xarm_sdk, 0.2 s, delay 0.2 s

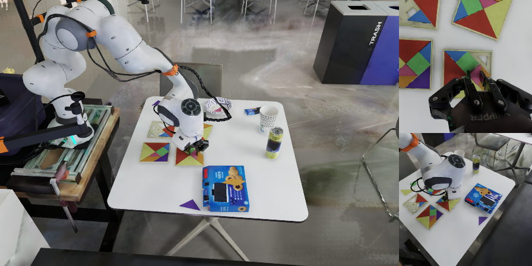R 547 -71 23, -3 32 -95, 100 9 0, 28. Camera 650 -979 920, -6 76 -65, 100 8 0
arm.set_servo_cartesian([546.7, -71.1, 23.1, -180.0, -18.6, 95.3])
arm.set_gripper_position(269)

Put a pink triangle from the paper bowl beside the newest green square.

arm.set_servo_cartesian([545.9, -70.6, 22.9, -179.8, -18.7, 95.3])
arm.set_gripper_position(417)
